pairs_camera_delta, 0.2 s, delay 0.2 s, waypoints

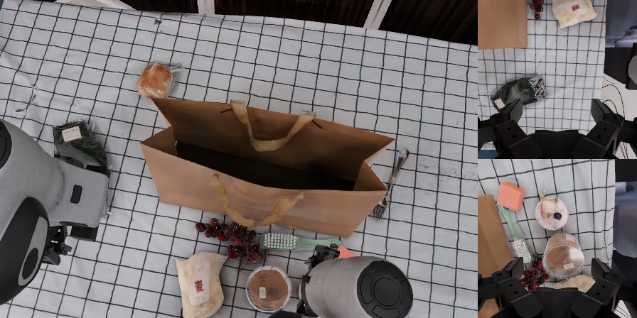R 111 226 937, -17 22 96, -33 91 -27, 85. L -250 88 808, -2 30 95, -15 94 -30, 85. Camera 1111, 0 -31 -95

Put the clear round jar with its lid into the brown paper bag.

R: position x=-19 y=+19 z=+42 rotation rx=-0.9 ry=-0.6 rz=+1.8
